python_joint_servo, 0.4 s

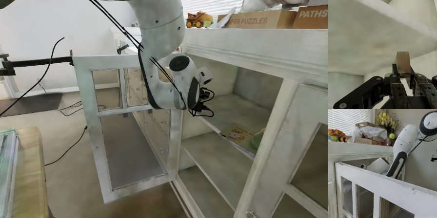R joints -5 64 6 -89 -37 205 14, 796 124 66, 71 30 -64, -38 92 0, 16. Camera 198 -372 377, 54 71 -45, 80 -59 2
arm.servo_j([-0.089, 1.121, 0.112, -1.552, -0.648, 3.583, 0.241])
arm.gripper.move(0.016)

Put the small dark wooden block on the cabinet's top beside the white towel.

arm.servo_j([0.275, 0.641, -0.210, -2.209, -0.218, 3.634, 0.266])
arm.gripper.move(0.000)
